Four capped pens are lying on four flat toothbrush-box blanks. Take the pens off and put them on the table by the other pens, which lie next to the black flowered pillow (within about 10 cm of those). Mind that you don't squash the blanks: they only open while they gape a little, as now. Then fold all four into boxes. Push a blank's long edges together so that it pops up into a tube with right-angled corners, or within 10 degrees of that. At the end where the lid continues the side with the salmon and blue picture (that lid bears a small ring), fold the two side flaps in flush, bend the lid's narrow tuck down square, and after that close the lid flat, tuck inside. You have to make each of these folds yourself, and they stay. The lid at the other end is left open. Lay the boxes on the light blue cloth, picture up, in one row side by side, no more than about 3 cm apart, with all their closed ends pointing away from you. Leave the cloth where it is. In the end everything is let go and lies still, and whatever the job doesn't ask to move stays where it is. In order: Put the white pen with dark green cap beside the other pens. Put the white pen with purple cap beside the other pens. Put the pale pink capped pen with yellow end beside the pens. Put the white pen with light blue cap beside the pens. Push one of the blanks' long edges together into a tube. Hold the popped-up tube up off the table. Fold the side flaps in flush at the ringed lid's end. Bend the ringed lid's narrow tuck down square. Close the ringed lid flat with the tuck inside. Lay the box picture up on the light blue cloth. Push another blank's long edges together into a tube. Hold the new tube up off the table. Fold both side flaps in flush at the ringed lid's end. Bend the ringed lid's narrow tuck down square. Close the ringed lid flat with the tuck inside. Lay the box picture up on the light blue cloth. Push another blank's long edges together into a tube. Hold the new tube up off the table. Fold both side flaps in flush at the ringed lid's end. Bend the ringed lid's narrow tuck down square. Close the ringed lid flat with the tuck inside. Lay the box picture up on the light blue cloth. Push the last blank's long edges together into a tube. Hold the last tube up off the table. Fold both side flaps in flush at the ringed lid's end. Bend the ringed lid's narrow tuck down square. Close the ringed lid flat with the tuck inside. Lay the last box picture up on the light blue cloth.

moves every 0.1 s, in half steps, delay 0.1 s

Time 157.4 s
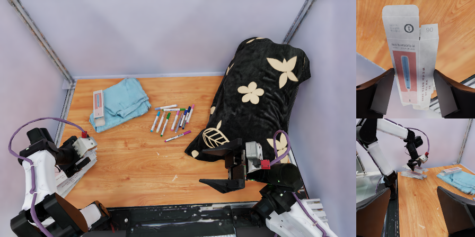C561 R518641287403477512512501599081 L399703307513594533562518423073

L647528515498472500500
L641532522502464502500
L634542526504460504500
L630544532507456507500
L613552536509456507500
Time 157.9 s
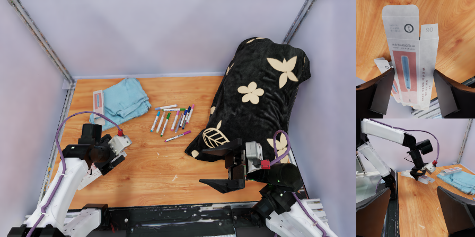C561 R518641287403477512512501599081 L430705309511594532562518424073

L599562537509456507500
L571566532512460505500
L552564529512464505500
L530556525514472503500
L516550522512478503500
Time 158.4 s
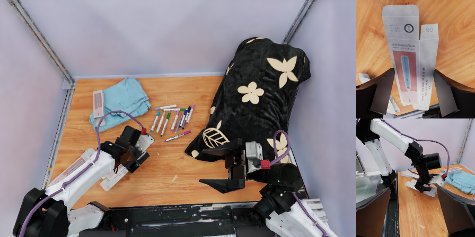C561 R518641287403477512512501599081 L449714313503594534571522433073

L505546514515484509500
L501542510519490516500
L499538508521494518489
L497532508520494520489
L493524511517492514481
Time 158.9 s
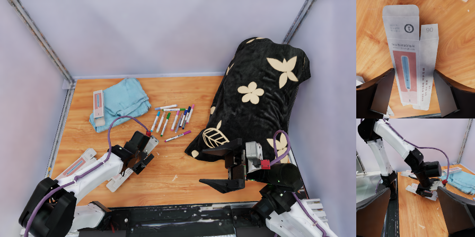C561 R518641287403477512512501599081 L451720314496592539573530438071

L493518511513492509483
L491516509509494507487
L492516505507494507494
L492518501505496507500
L494518501506496505500
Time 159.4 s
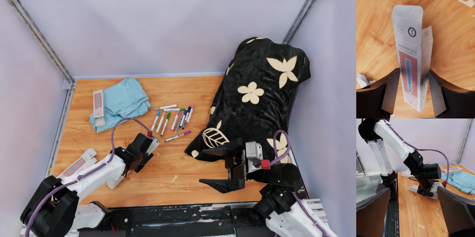C561 R518641287403477512512501599081 L450720315492590544573535441054

L496516500
L498508502
L502506498
L502506496
L503506494
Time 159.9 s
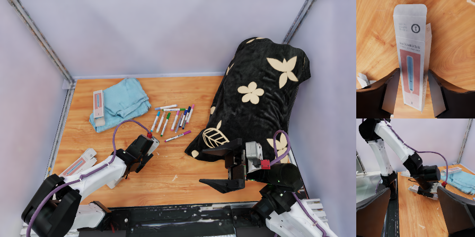C561 R518641287403477512512501599081 L449721316489588547573539443053

L503506494
L503506494
L503506494
L501504494
L501504494
L501504494497502492510
L499506494499504484510
L499506494502508460507
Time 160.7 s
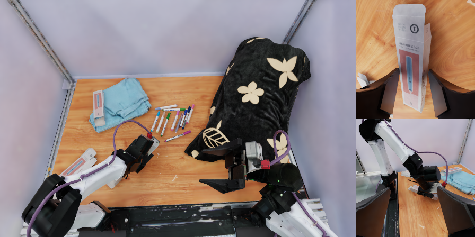C561 R518641287403477512512501599081 L450722316490588547573538443059

L496502498507510438500
L498504498511516425500
L504502498513522423500
L512500499511526441500
L516496499510526459500
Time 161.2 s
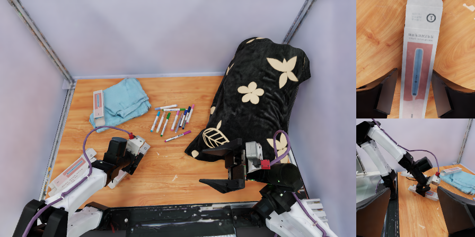C561 R518641287403477512512501599081 L447724315524582552584508447062

L518494500508524479493
L514492499507520489493
L510492499507514495494
L506492499504510496500
L504494500504508498500
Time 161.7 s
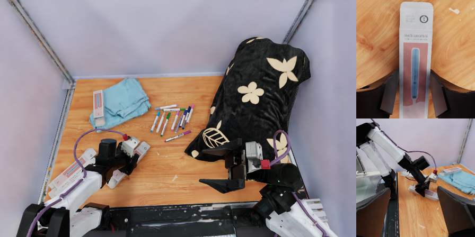C561 R518641287403477512512501599081 L449724315539576552581499441056

L502494500502506498500
L502494500502506500483
L500494500502504500483
L500494502502504500488
L498494502502502500491
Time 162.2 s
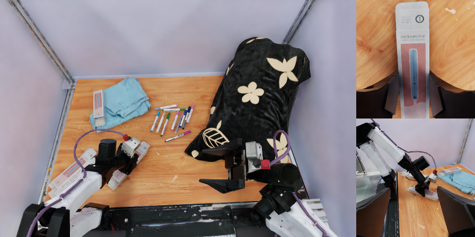C561 R518641287403477512512501599081 L450724314541576551579498439048

L498494502502500502491
L498494504502500502491
L501476508
L505458512
L514424519510508495490
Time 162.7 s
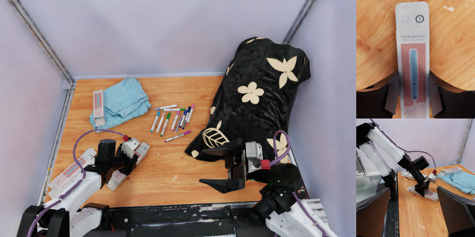C561 R518641287403477512512501599081 L449724313541576550579498438048

L521394530519514490490
L538364527528532478490
L551348517533546469490
L564344500534556461490
L578344483532562455490
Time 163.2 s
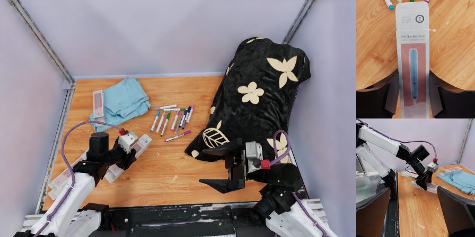C561 R518641287403477512512501599081 L453704317554565553570500429048

L594350464528566450490
L601352453527568446490
L608358439525568444490
L613360430523568442490
R496500500500500504500 L621368420519568439490
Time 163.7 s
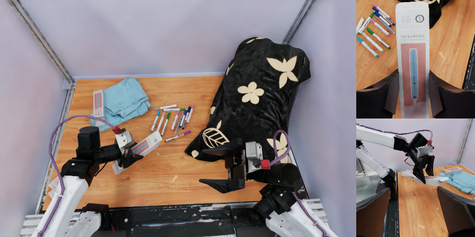C561 R518641287403477512512501599081 L468682311585538536540497409048

R494500499499500506500 L624372419518566437490
R488498499501502512500 L616396420511560441490
R482502502502502518500 L605416425505552444490
R476502504502504524500 L586426441504542452490
R475498510503506530500 L574432454504534458490
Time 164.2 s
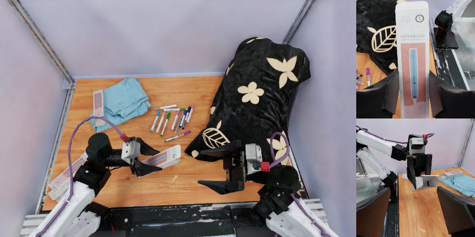C561 R516642286404473510511500599081 L490667296600505502503495400048

R479488510505508531500 L559442463505526464490
R485478509507510533500 L545448472505518470490
R492472505507510531500 L523456486506506478490
R496472502507508529500 L511466493505502484490
R500476502506508525500 L506478501503498490490
